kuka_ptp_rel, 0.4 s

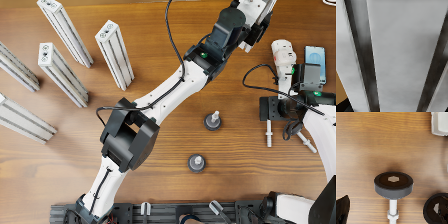R joints -8 82 52 -44 -1 -6, 292 -286 96, 27 -1 -96, -2 -100 1, 85. L joints -42 131 112 10 0 0, 513 -207 284, 74 -66 -15, -66 -75 0, 61. Camera 28 32 911, 31 1 -95, -2 -100 -2

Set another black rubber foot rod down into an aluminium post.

R: PTP_REL {A1 -0.02, A2 6.51, A3 -3.95, A4 10.06, A5 -0.05, A6 0.10}
R: GRIP(79.5)
L: PTP_REL {A1 0.06, A2 1.23, A3 -5.03, A4 8.50, A5 0.05, A6 -0.01}
L: GRIP(43.9)
